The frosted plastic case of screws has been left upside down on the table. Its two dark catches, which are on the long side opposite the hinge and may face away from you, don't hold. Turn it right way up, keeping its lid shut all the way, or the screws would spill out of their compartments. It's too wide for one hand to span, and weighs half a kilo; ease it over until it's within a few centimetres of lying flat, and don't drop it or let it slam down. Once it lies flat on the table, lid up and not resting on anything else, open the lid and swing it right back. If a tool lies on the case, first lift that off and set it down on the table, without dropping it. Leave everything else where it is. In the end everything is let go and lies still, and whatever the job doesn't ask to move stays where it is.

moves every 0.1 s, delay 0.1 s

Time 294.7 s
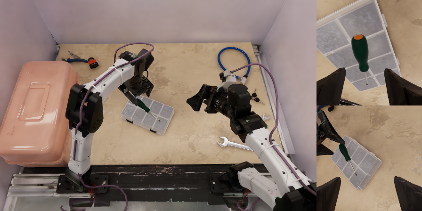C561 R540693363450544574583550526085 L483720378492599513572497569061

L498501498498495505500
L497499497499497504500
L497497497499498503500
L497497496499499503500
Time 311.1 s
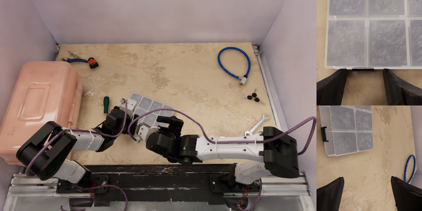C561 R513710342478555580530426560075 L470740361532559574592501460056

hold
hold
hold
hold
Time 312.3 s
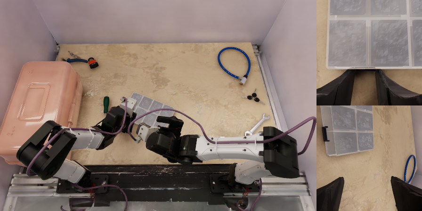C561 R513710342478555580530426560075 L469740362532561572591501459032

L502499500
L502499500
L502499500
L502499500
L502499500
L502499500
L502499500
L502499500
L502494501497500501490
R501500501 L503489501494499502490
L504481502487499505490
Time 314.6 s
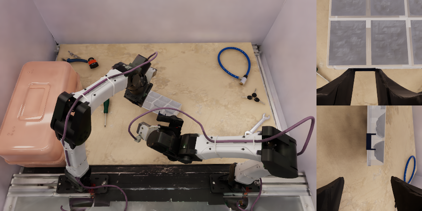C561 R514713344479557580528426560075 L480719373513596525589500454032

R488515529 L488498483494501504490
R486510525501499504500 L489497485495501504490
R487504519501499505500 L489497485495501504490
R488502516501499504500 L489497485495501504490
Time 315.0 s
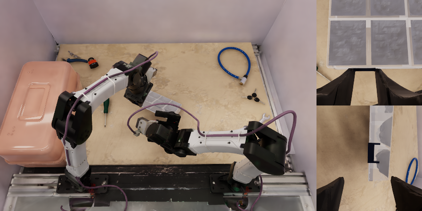C561 R512719352480558579527426561075 L480718373513596524589500454032

R489501515502499504500 L490497487496501503490
R490500515502500504500 L492497490497501503490
R491500515502500504500 L495497494
R492499514502500505500 L498498499
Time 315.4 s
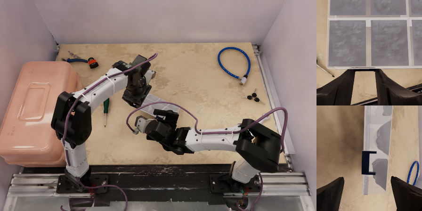C561 R511722354480558579526426562075 L477718369510598519589500454032

R491498514502500505500 L500499502
R492499514501501505500 L501499504
R493499512501501504500 L502499504
R493497510501501504500 L501499504
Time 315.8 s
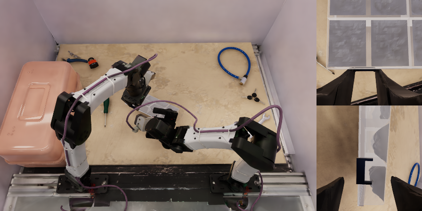C561 R510723357479558579527426562075 L477718368509598518588500453032

R493494508502500504500 L501499503
R492492507502500505500 L501499503
R493492507502501504500 L501499503
R494493507502501504500 L501499503
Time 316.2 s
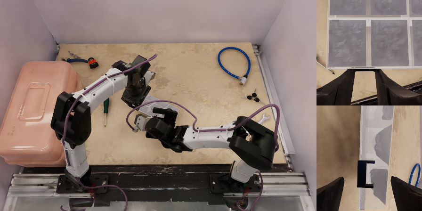C561 R510724357479558579526426562075 L477718368509598518588500453032

R495493506502501504500 L501499503
R495493505501501503500 L502499502
R495494504 L502499502
R496495502 L502500502
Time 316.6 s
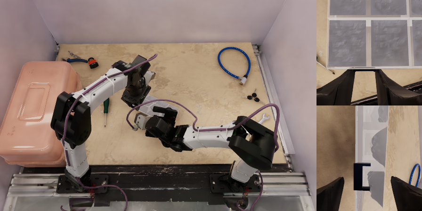C561 R509723359478557579528426561075 L477718368509598518588500453032

R498498501 L502500502
L501500502
L501499502
L501499502
L502499502
R501502499500500500460 L501499502
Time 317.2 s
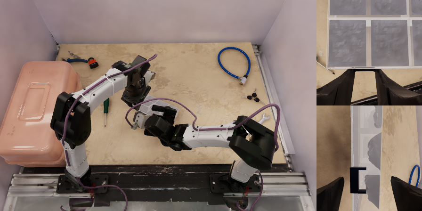C561 R508722359477556580529426560075 L477718368509598518588500453032

R500502498500500500460 L501499502
R500502498500500500460 L501499502
R501502499500500500463 L501500502
R500502499500500500464 L501500502
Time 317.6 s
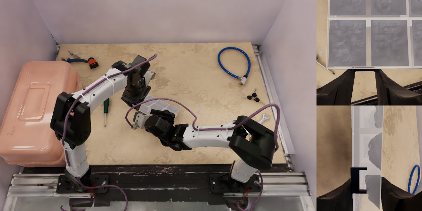C561 R508722359477556580529426560036 L477718369509598518588500453032

R500502498500500500465
R500502498
R500502498
R501502499
R501502499
R501502499
R501502499
R501502500
R501502500
R501502499
R501502499
R501502499
R501502499 L496490496500497500525
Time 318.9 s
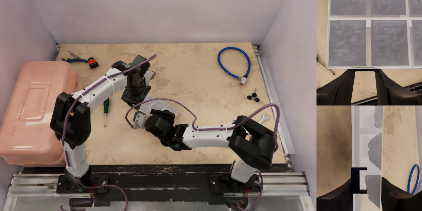C561 R508722359478556580530426560036 L477718369510598519588500453032

R501502499 L493479492500495500525
R501502499 L486467491500492500524
R501502499 L478458488498490500500
R501502499 L473464485494490502500
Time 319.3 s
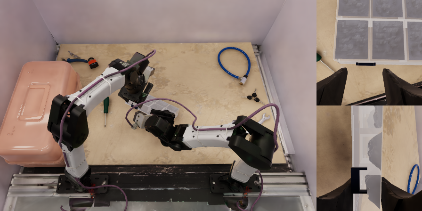C561 R508722360478555580530425560036 L477711370512596525590501456056

R503499503494500502490 L466470487491489503500
R506495507488500505490 L462476489489489504500
R506493508485500507490 L464480489489491504500
R509491510481501509490 L463481493489492504500
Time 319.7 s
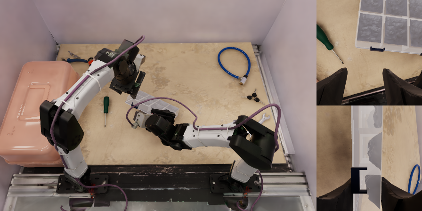C561 R509721361477557579532428561036 L470697373511595530594500465056

R509492509479501509490 L463483496488494504500
R509494505480500508490 L466487497488496504500
R512494505477500509490 L475500493487499504500
R514494504475500509490 L485514485485501505500
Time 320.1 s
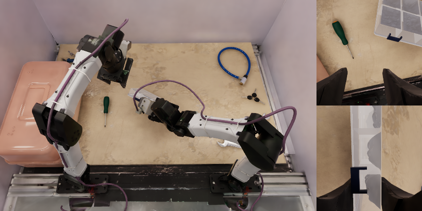C561 R511719366472565570541442570036 L460686378509594534597500475056

R516495504472501511490 L493519481485503505500
R518496502471501512490 L496518484486503504500
R518499499471501512490 L497517486487503503500
R518501497471501512490 L498516487488503503500
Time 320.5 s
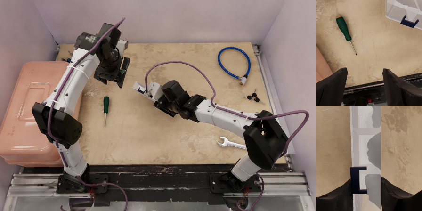C561 R515716371464575556550464579036 L458686377507595530597501475056

R517503496471501512490 L498514488490503502500
R518504495471500512490 L499508491493502501500
R519504493470500513490 L499503493496501500500
R520503491470500513490 L500502496
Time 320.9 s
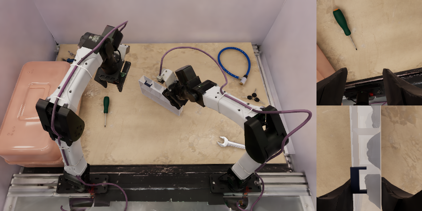C561 R520716375455579541558490581035 L458690374505597522596501473056

R520503489470500514490
R519502488471499514490
R519504487471499515490
R519505487470499516490
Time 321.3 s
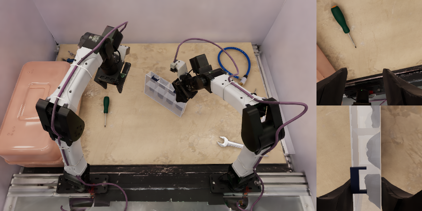C561 R526716380444578527561517578035 L458690373505598521596501472056

R519507486470499516490
R519509484469498516490
R518511483470497517490
R518513483470496517490
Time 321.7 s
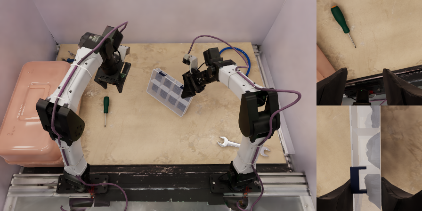C561 R532717384431571514559544568035 L458690373505598520596501472056

R516515483471495517490
R515516484471494517490
R512517485474493516490
R510515485477493514490
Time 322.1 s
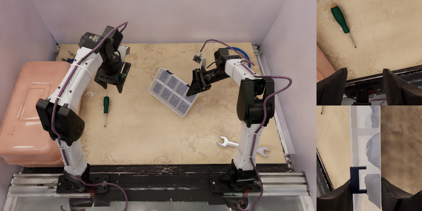C561 R537721387418557500548570552035 L458690373505598520596501472056

R507512484482492511490
R504507484489492505490
R504504487493492504490
R505503490495493502490
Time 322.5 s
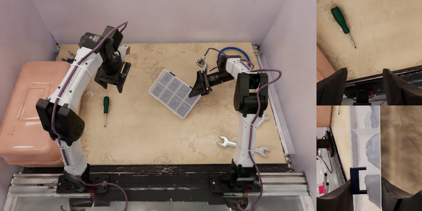C561 R539725386410543490537585537035 L458690374505598521596501472056

R506504494495493503490
R507505494494494504490
R507505494494495504490
R506503494496495503490
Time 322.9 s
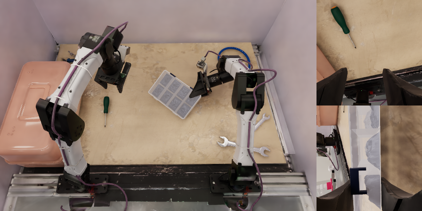C561 R540727387408537486531590532035 L458690374505598521596501472056

R505500493498495501490
R504498493501494499490
R504496493502494497490
R504496493502494497490
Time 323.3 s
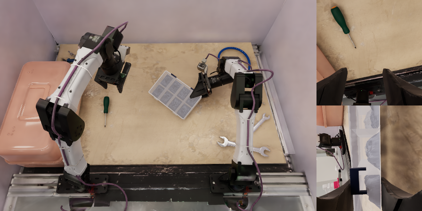C561 R541728387407532484527592527035 L458690374505598521596501472056

R503496494502494497490
R503496494502495497490
R503496494502495498490
R502497494501496498490
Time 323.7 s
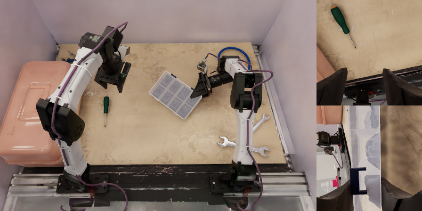C561 R541728386407533483527592529035 L458690374505598521596501472056

R501498496501497498490
R500499497
R499499498
hold
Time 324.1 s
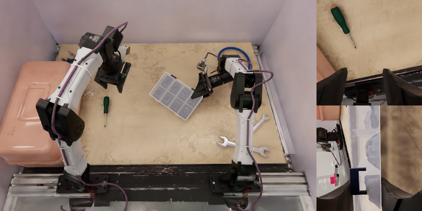C561 R542728385408535481528591531035 L458690374505598521596501472056

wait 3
R498503498503499496527
R497506498506498492527
R497511498510497489525
R494501506514499491500
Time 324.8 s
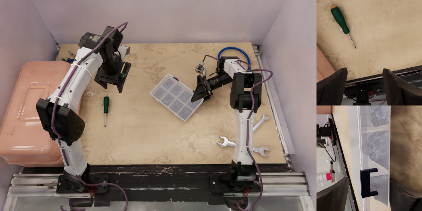C561 R543733382412542476534589532060 L458690374505598521596501472056

R496497516518500492500
R499501520517500493500
R502502525515501496500
R505502529515502497500
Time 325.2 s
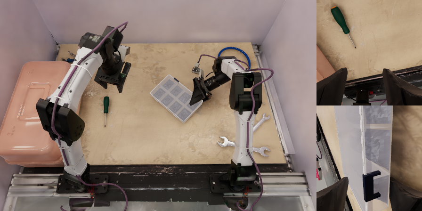C561 R542734381419554475542581540061 L458690374505598521596501472056

R509501533514502499500
R511500538514502500500
R513500540513502501500
R509500533508503504500
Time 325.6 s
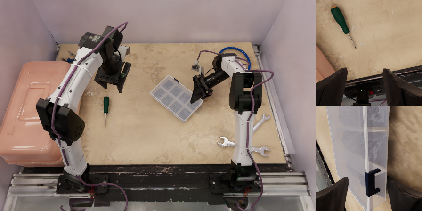C561 R544735386424561479546575548060 L458690374505598521596501472056

R508499524503504506500
R506500517501504507500
R505499514500504507500
R505499513500504507500
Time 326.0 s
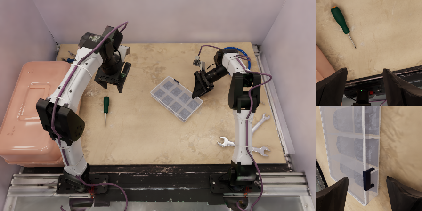C561 R546735392424563481547572551060 L458690374505598521596501472056

R506498515501504507500
R507498516501504507500
R507497515501504507500
R504498512500504507500
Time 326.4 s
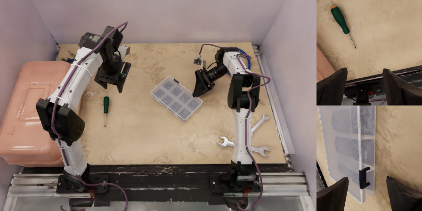C561 R548735394424563481547572552060 L458690374505598521596501472056

R502498508500504507500
R501498506500504507500
R501498507500504507500
R501498507500504507500
